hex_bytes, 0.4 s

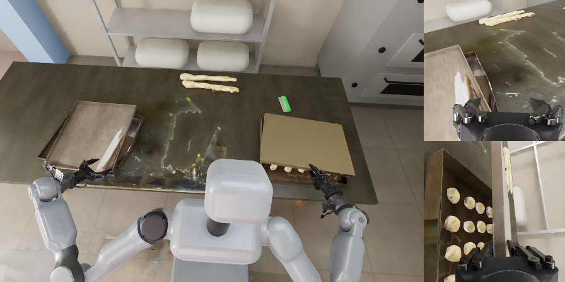R 502 1061 449, -23 38 90, 7 -91 40, 26. L -521 1066 463, 44 59 68, 83 3 -56, 89. Camera 1231, 1 87 49, 100 -1 0

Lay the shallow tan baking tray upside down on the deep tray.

7DE5F786686E7EC831B37800800800800800800000
